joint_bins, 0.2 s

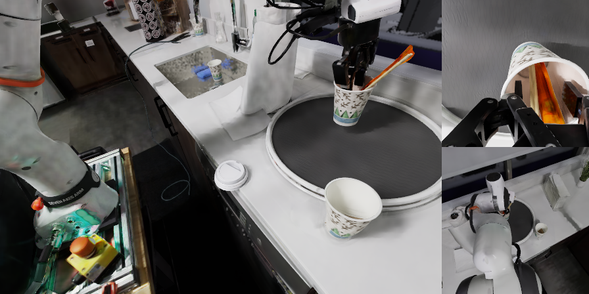R joints 1 34 -16 -82 5 124 61, 733 -159 169, 11 -10 -99, 96 26 8, 50. Camera 282 -495 476, 19 71 -68, 91 -39 -16

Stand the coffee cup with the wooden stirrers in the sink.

131 110 128 100 124 139 124 145
